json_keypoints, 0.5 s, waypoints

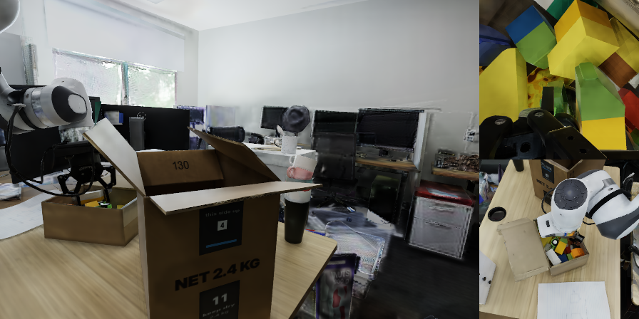R 451 135 92, 4 -22 -97, -93 35 -12, 66. Camera 136 -593 382, 80 57 -20, 59 -81 5
{"arm": {"points": [445.9, 161.2, 208.9, 491.0, 119.9, 97.0, 410.7, 149.9, 86.9]}}

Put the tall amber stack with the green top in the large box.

{"arm": {"points": [447.0, 158.2, 191.7, 492.8, 116.8, 79.9, 412.1, 147.8, 69.3]}}
